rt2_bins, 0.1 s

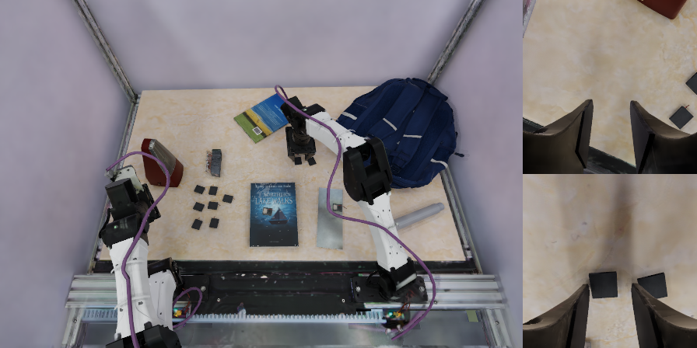R 442 -78 20, 27 -1 -96, 6 -100 2, 39. L 193 386 129, 62 29 -73, 42 -91 0, 36. Camera -156 21 970, 49 3 -87, 1 -100 -3

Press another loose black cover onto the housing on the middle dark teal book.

0 128 128 128 128 128 128 144 128 128 128 128 128 128 152
